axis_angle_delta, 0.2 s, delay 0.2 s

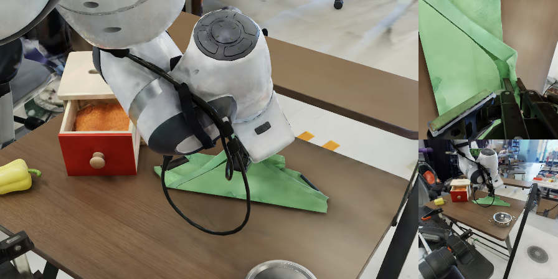R 727 95 46, 44 30 -85, 73 44 53, 9. Camera 210 -402 594, 52 61 -59, 76 -65 0

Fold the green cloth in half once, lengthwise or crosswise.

position: 2.1 0.0 -0.3; rotation: 0.18 -0.97 -0.18 2.6; gripper: 0.0
